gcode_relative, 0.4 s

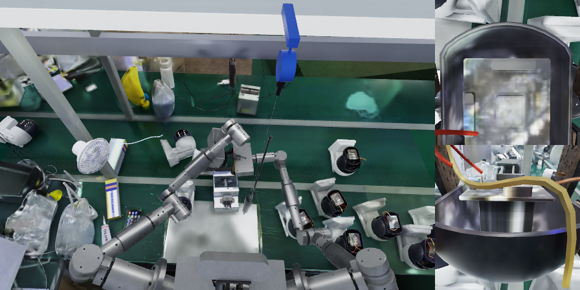R 520 54 288, -8 99 -10, 99 9 6, 74. L 515 98 306, 2 30 -95, 99 10 5, 78. Camera -103 36 1376, 55 2 -83, 4 -100 1

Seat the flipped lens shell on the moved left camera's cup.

T1 G91 G1 X0.0 Y0.0 Z0.4 A0.0 B0.0 C0.0 S65.9
T2 G91 G1 X-1.4 Y-4.9 Z16.2 A-0.1 B-0.1 C-0.2 S78.0
